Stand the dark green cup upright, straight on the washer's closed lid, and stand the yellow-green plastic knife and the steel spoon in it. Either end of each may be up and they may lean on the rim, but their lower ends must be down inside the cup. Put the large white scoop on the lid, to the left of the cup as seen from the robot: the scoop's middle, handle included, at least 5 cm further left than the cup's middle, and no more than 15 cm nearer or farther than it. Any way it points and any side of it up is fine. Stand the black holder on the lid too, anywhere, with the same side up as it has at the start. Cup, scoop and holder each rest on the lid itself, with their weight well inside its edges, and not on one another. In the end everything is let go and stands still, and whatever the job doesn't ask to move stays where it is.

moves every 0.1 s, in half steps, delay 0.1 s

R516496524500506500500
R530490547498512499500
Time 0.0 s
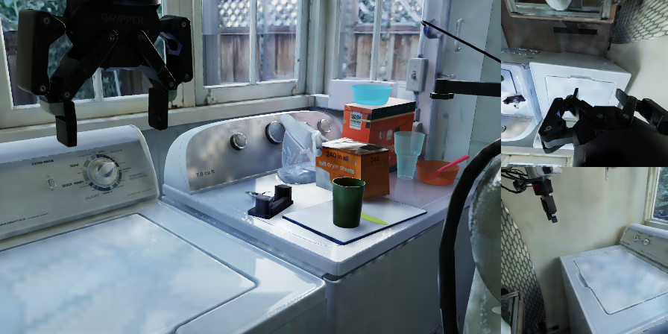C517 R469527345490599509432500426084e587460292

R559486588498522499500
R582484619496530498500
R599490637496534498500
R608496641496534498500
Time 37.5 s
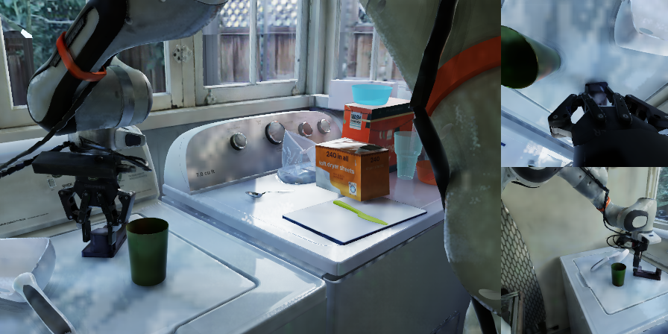C517 R429594439496600498401497512042e510478364

R519500497502498496526
R519498497502498496526
R517494496502498496519
R509458499501500498511
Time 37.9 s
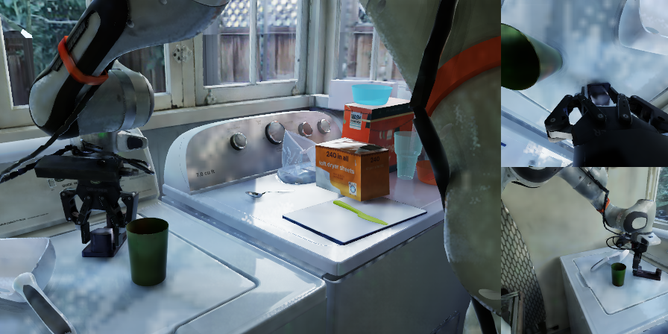C517 R431596438498600498401498512065e510478364

R506426500
R527394524506506496500
R549370544510510491500
R579370570516518487500
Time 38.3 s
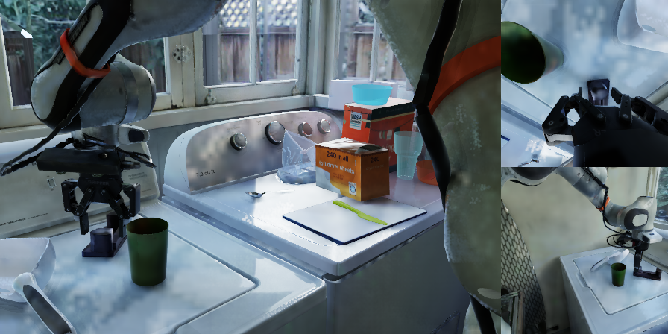C517 R433589443498600502401497513068e512476363

R598382587520524483500
R613410597521528481500
R618434602524530480500
R617456603524530480492
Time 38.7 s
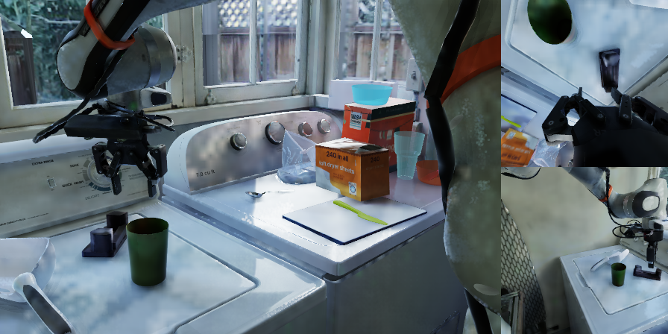C517 R448576459506599515403502525068e516472362

R614468606523530481492
R609478611525530482488
R604486620527530483494
R601494627529530484491
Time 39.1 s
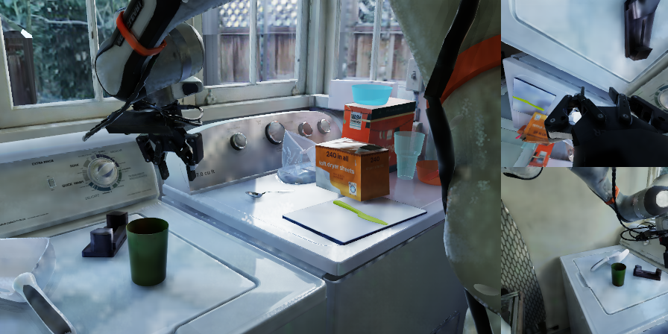C517 R468574476518595525409507540053e517473364

R599498631530528485500
R598500632530528485491
R598500632529528484500
R596502632529528484493
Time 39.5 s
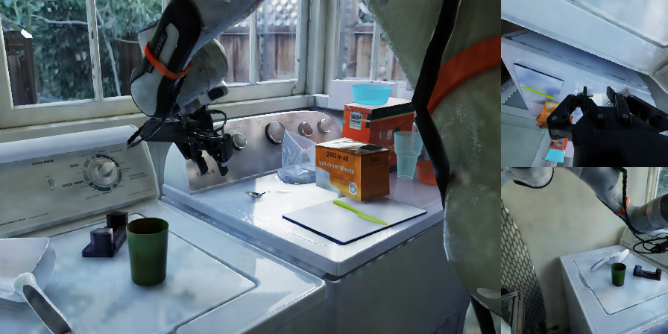C517 R485577494530589534416508554044e515479370

R592502632529528484500
R588504630530526485500
R586506630530524485500
R581510627528524486500
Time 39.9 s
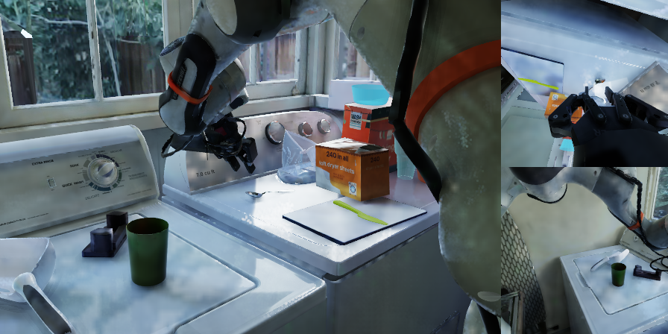C517 R502580510542581540425506565041e514489378

R580512625528524486500
R565508610525520487500
R550504593521516487500
R524494562515512491500
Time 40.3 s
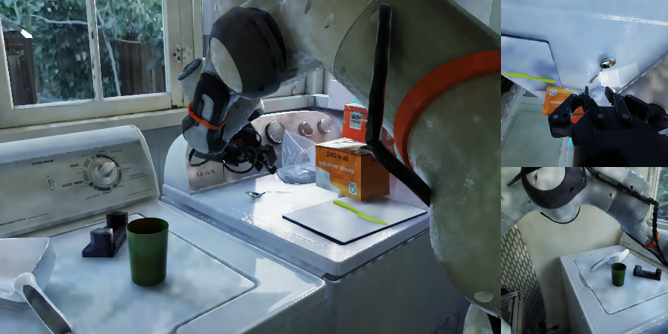C517 R515585525550574545432502573041e515502385

R504482536509508493500
R495474517504506495500
R492468508503506497500
R496466505502506496500
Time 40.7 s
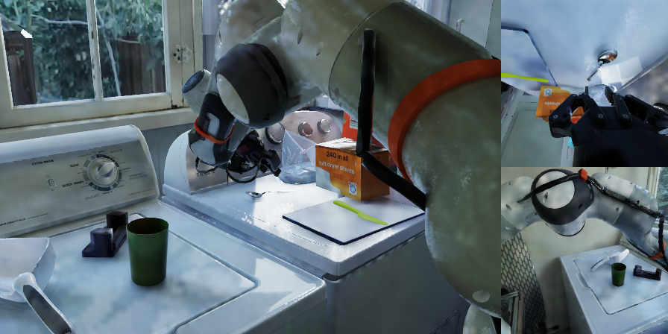C517 R515587530551572547432501574041e515508388

R499470502502506496500
R502476501
R503488499
R503498499
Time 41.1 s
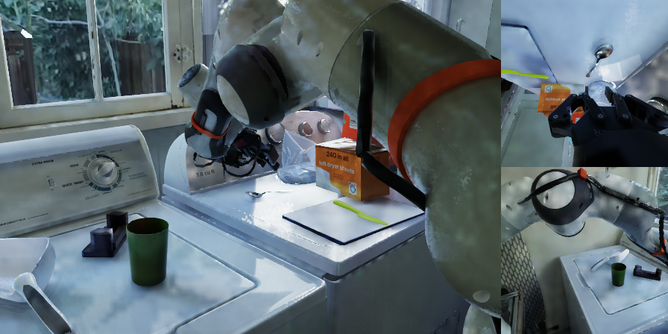C517 R515583530553571546434501575041e515509388

R503504499
R503504499
hold
hold
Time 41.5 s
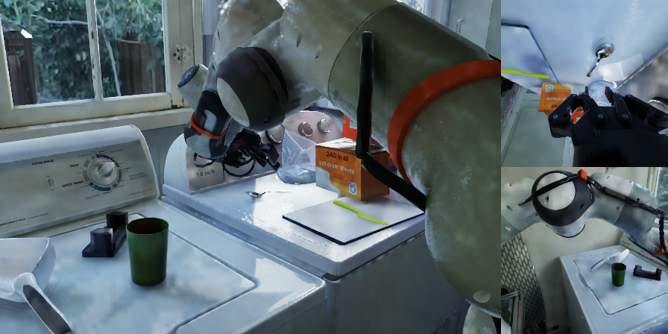C517 R515583530554571546434501575041e515510389

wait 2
R496520500499500502500
R492544499
R489572500498502504500
R487594501498502506500
R485592505500502506500
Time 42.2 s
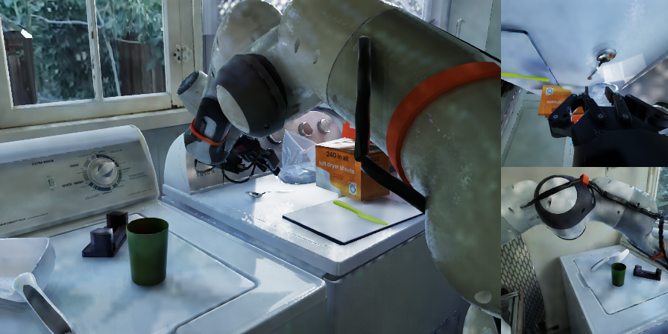C517 R515590529555570545435502576041e515513389

R489582506500500506500
R490558509499500508500
R491536511501498509500
R491522511500498511500
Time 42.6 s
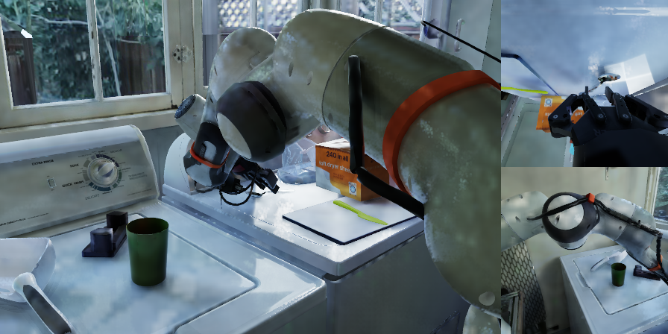C517 R515600529556570544436503577041e515519390

R490516509500498511500
R488516508500498511500
R489520506498498510500
R489522506498498510480
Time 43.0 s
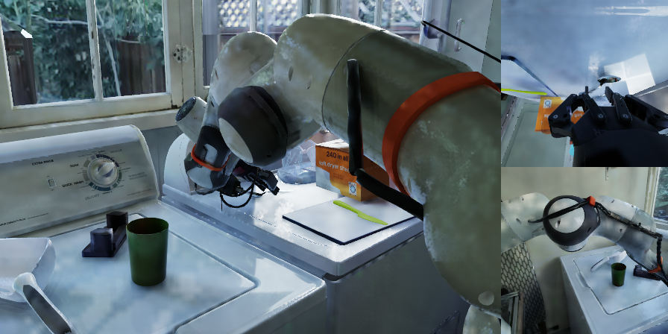C517 R515600529556569545436503577041e515521391

R489524506498498510480
R491522505498500510462
R491520505498500510471
R491518505498500510480
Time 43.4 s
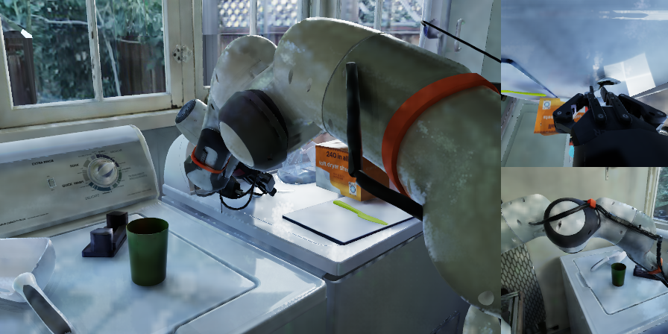C517 R515601530556569545436503577011e515522391

R490516502498500510489
R491516501498500510493
R491516501498500510493
R491516501498500510493
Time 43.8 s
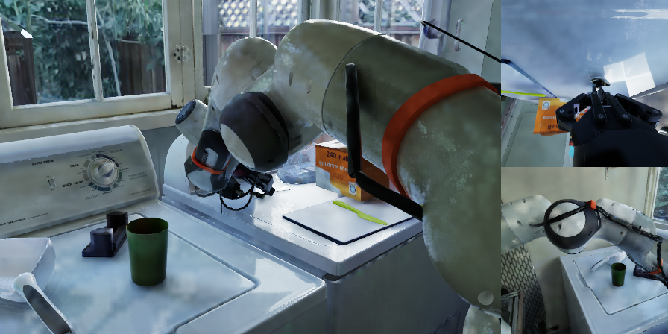C517 R515601530556570545436502577007e516522391

R491516501498498510493
R492516499497498507493
R494516500498498506493
R494514498
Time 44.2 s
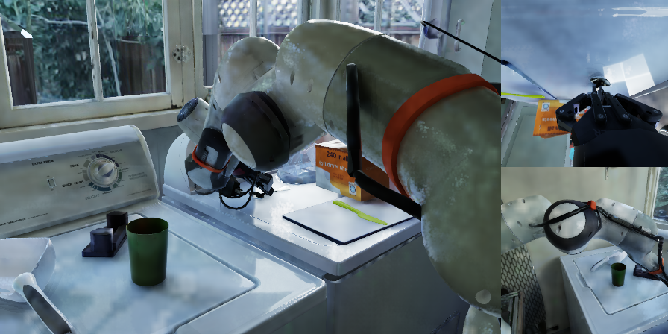C517 R515601530555571545436500577007e516522392

R495514496
R491486490496496505493
R488458482493496506493
R469434439485496515493
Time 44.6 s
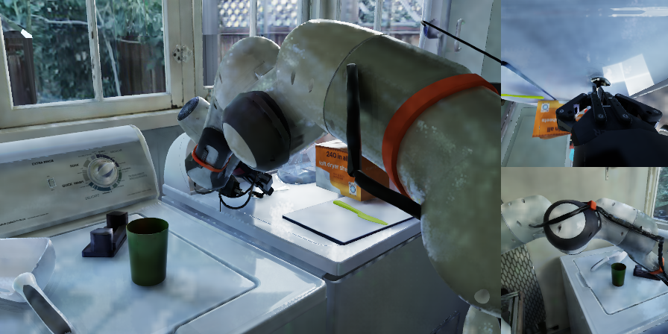C517 R513601531553572545436499577007e516519391

R457408402477496525493
R443392361471494533493
R437386330465494537493
R437390309462492538493
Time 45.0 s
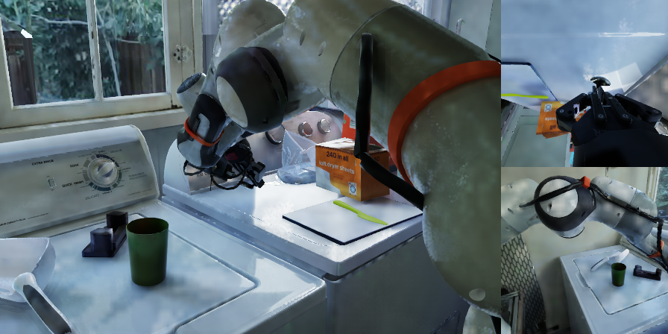C517 R504590521540583539436495576007e516504386

R439400299461492540493
R446406293460492538493
R453410292460492538493
R457412293460492538493
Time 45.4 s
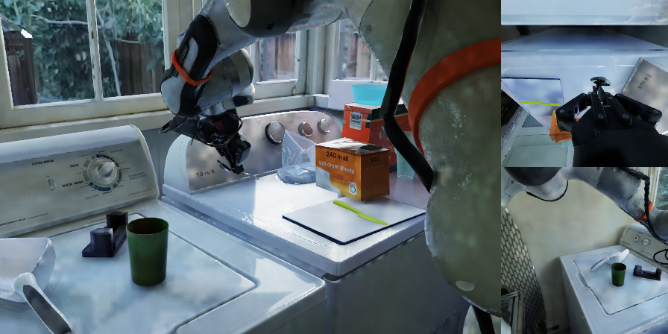C517 R490576500519595526435492575007e520481375

R460412296460492538493
R463410300461492536493
R465410305463492536493
R463416309463494536493
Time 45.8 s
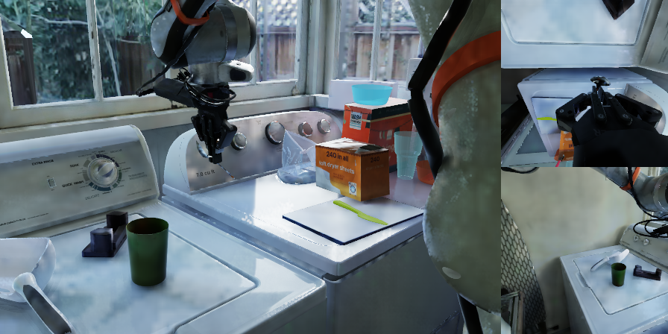C517 R479563476497599510434491575007e528467364

R464420311463494536493
R465434314465494537493
R466444317466492535493
R469462320466492534493
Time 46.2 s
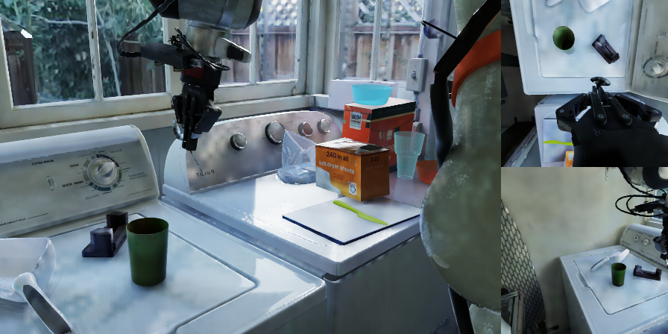C517 R467552453475597493435489575007e535458354

R470476323468494534493
R472496330469494533493
R474510335470494531493
R485520355474496526493
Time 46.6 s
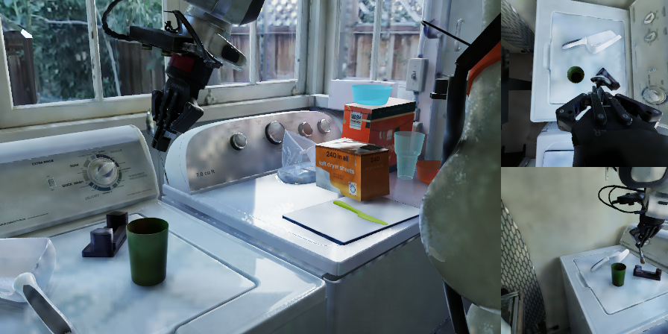C517 R457549432458588478435487575007e539454346

R492524375478496521493
R507516412486498512493
R516508442493498506493
R520500463
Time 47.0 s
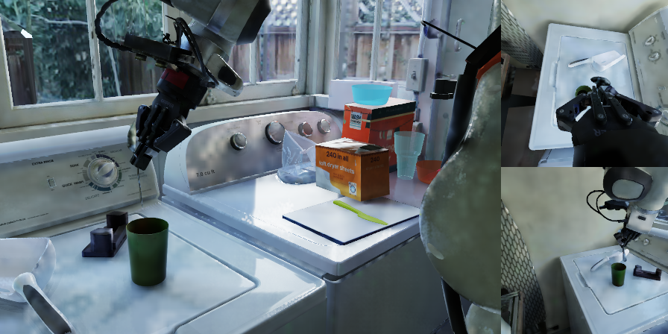C517 R454553420451582470435488575007e541453343

R521496472
R521496476
R521498476
R519500480
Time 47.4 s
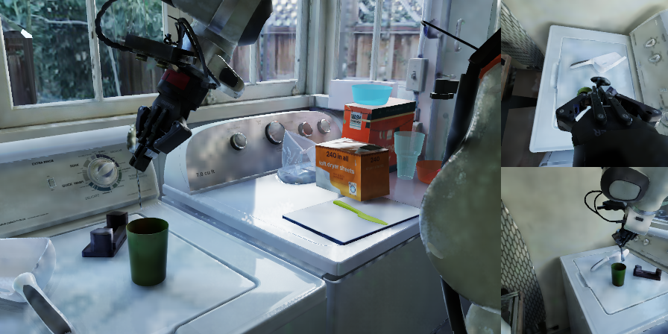C517 R455552418450581470434487574007e542452341

R514500487
R509500493
hold
hold
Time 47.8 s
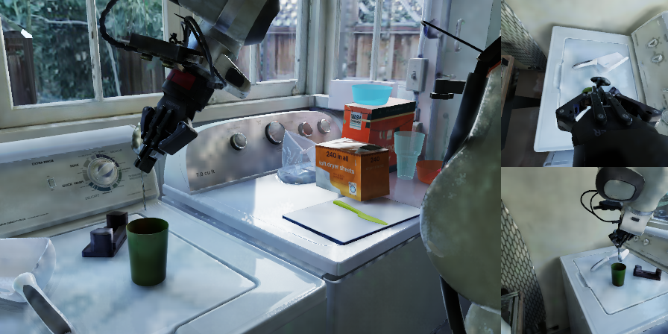C517 R457552416450581470435488575007e544451339

R497502503
R497502503
R498502506
R498502506
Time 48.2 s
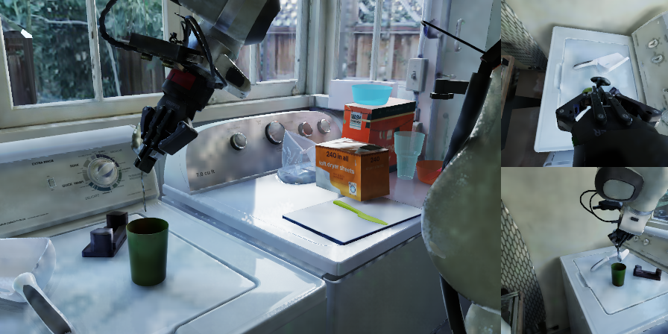C517 R457552416450581470435488575007e544451339

R498502506
R498502506
R498502506
R498502506
R498502506
R498502506
R498502504
R498502504
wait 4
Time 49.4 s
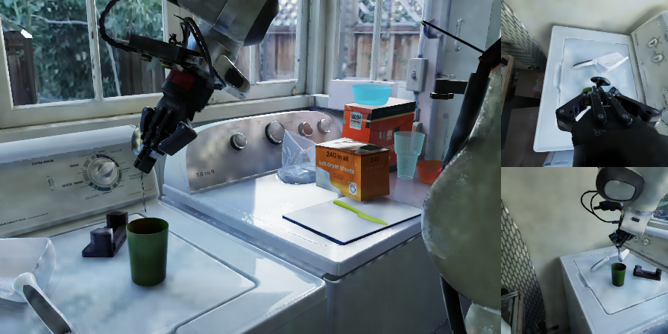C517 R456552417450581470435488575007e543452340

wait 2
R501524498
R503548497
R503576497
R504594495
R503600493
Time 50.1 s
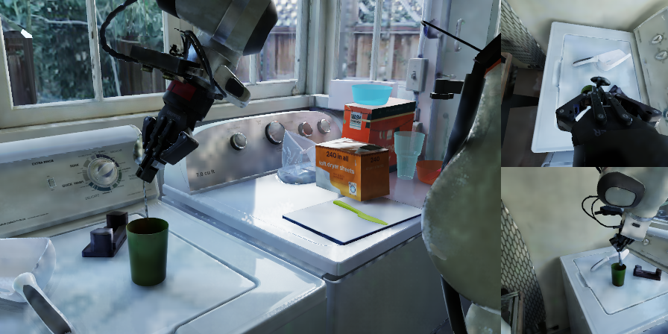C517 R457560418451582470434488574007e541453343

R501598492
R499580493
R498564495
R496544494
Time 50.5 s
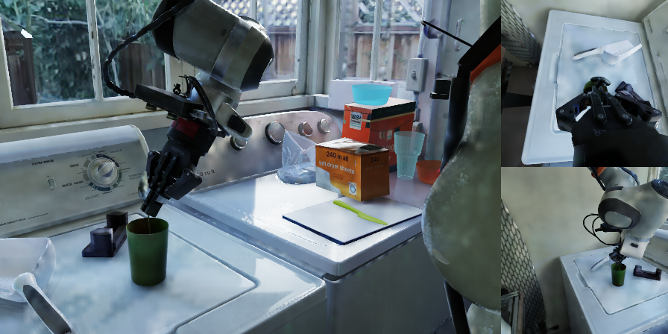C517 R458574418452582469434489574007e537455348

R497530492
R495514491
R495506491
R496500490
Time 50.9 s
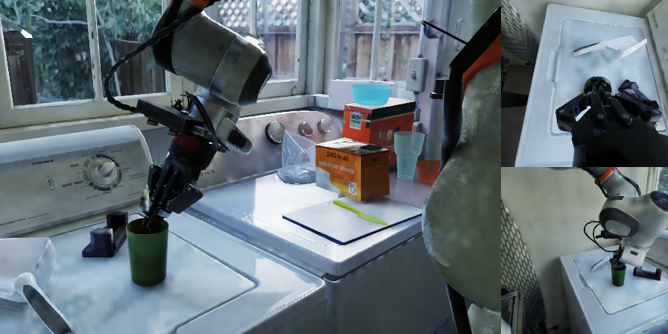C517 R458577418452582469434489574007e535456350

R496498490
R496498490
R496498490
R498500490
R501500492
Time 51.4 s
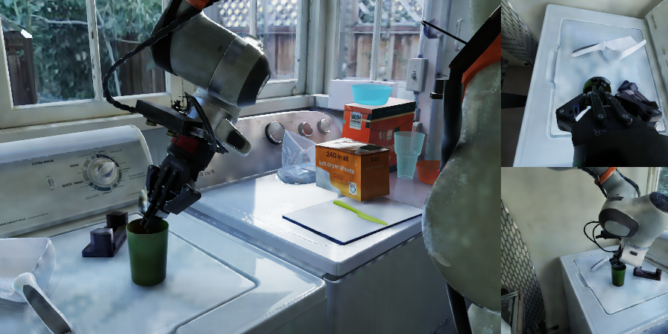C517 R457578417451582469434488574007e535457350

R504498495
R505494498
R505492498
R503492499
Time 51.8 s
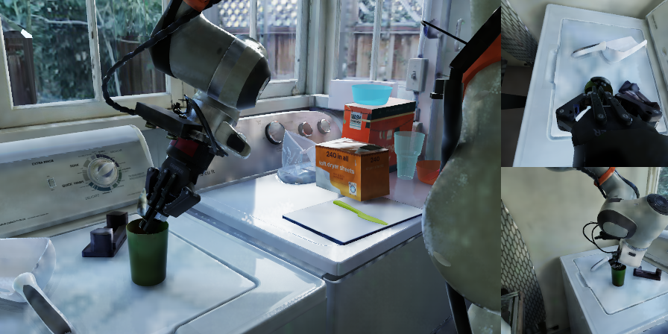C517 R457578417451581470434488574007e535456350

R503494499
hold
hold
hold
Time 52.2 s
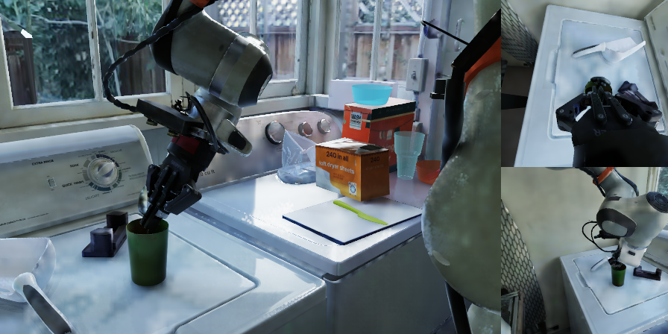C517 R457577417450581470435487575007e536456349

hold
hold
R499500502498500499515
R499500502498500499515
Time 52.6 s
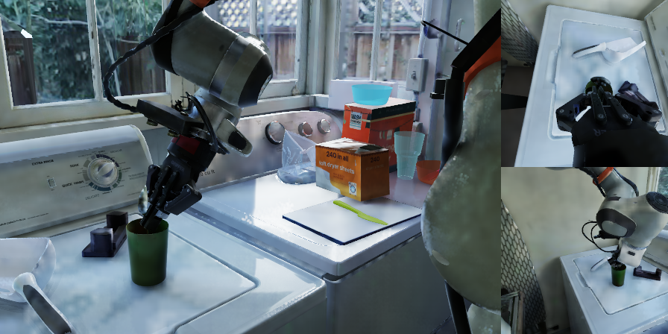C517 R457577417450581470435487575007e536456349

R499498502498500499515
R499498502498500499507
hold
hold
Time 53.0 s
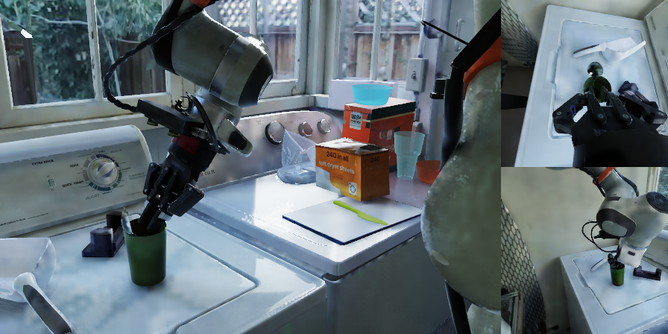C517 R457577417450581470435487575022e536456349

R511474509
R525450517
R553426533501494498500
R578412546504488495500
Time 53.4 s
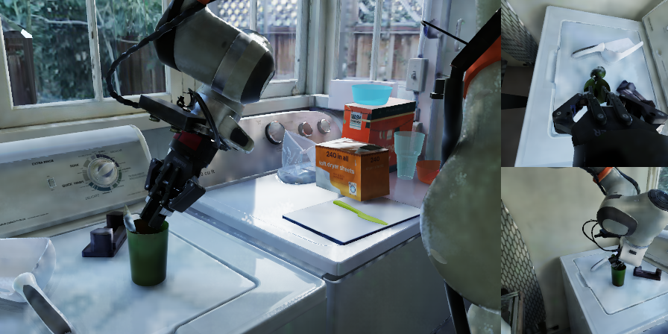C517 R459573419449581470434486574022e538455348

R608422567510474491500
R628440582515460489500
R639470593520450489500
R644496602523446488500
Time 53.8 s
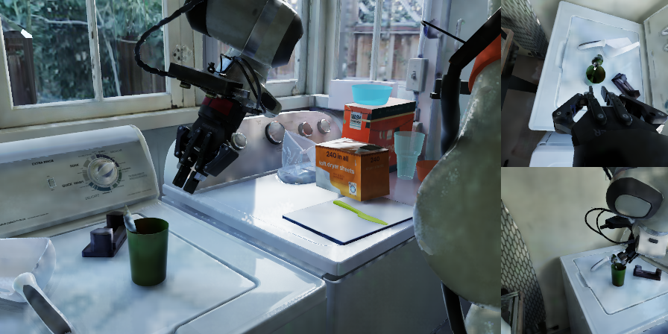C517 R477562430456585471424482563022e543454348

R642520605523442488505
R639536608521440485505
R636546609521440485508
R635550611520440484500
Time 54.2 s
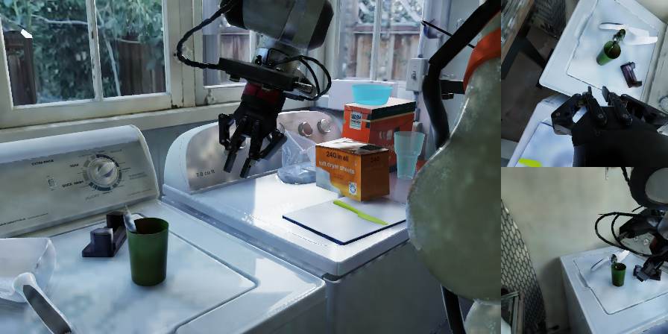C517 R498563445468591474410479537029e544456354

R637550612520440484507
R639548613520440484500
R639548613521442485507
R638548615521442485500
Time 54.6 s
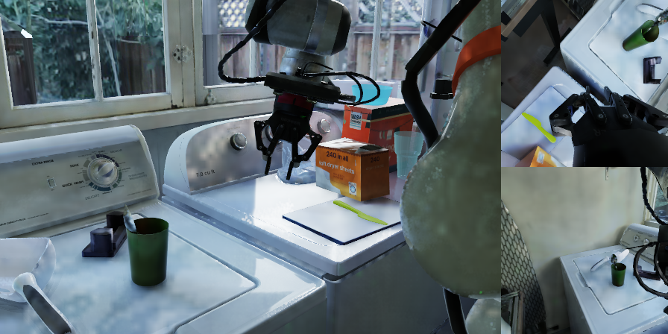C517 R519570459480595478402481509037e544461363

R636548616524444484505
R633550617524444484500
R628552614524446484500
R626552614524446484500
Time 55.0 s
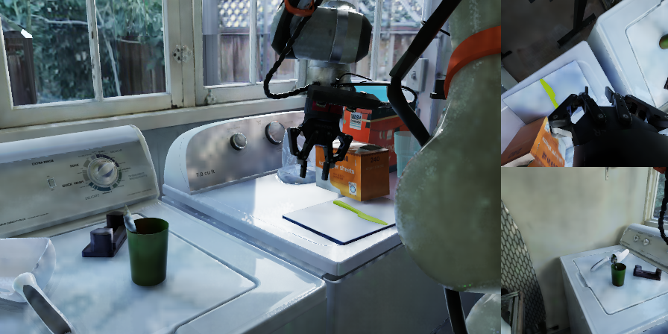C517 R538575474489598485403486481042e546466371

R623552610524448484500
R620552607524448484500
R602546593519456486500
R585540581516462487500
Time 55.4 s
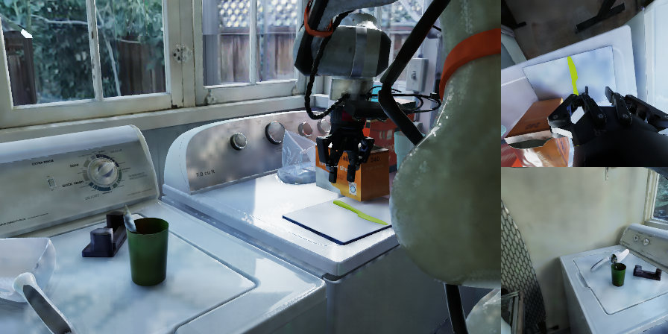C517 R556581487495600495409494459042e549472377

R553528559511472489500
R528518542506482490500
R509512530503488493500
R503508523503490493500
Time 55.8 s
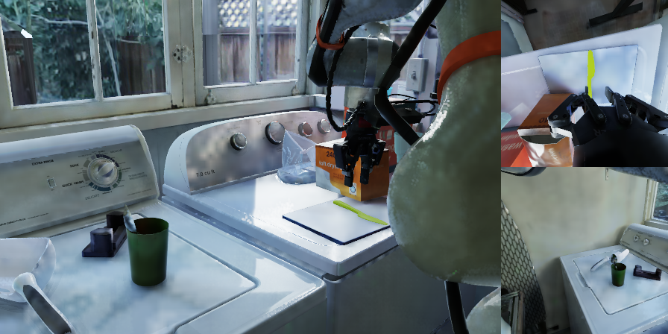C517 R562584492497600499413497451042e551475381

R502508520503492493500
R506508518501492492500
R505510515500494494500
R502508512
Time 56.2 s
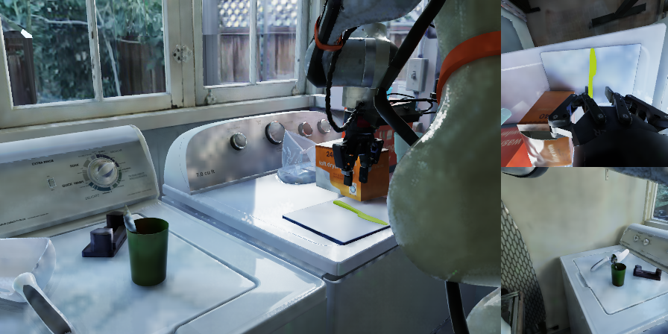C517 R562584493499600499414499449042e551476382

R501506507
hold
hold
R501496498
